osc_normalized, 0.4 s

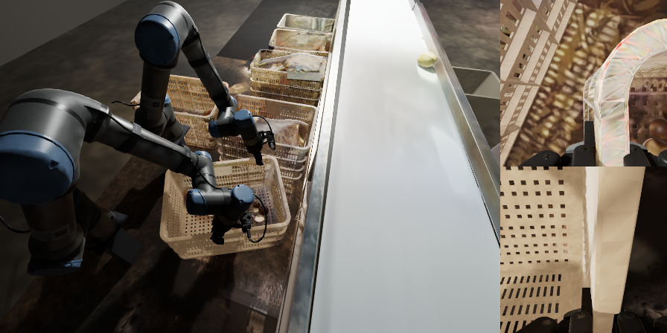R 429 -156 243, -37 -17 -91, 43 -90 0, 14. L 508 264 239, 25 12 -96, 43 -90 0, 13. Camera 670 -434 1122, -18 59 -79, 95 30 0

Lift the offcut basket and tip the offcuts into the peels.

[-0.094, 0.013, 0.020, 0.004, 0.000, 0.001, 1.00, -0.105, -0.017, 0.026, 0.000, -0.003, 0.001, 0.99]
